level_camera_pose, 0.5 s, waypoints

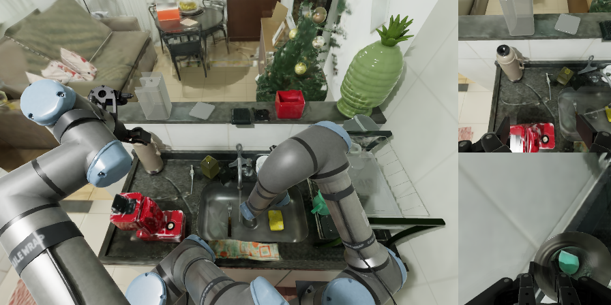R 262 929 724, 42 49 76, 57 51 -64, 25. L -305 494 432, -1 88 47, 100 2 -1, 87. Camera 1042, -2 79 62, 100 3 0
R565732431542549576557551436025 L424624358499588547600502499087

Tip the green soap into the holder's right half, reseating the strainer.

R561735428550523584567550446015
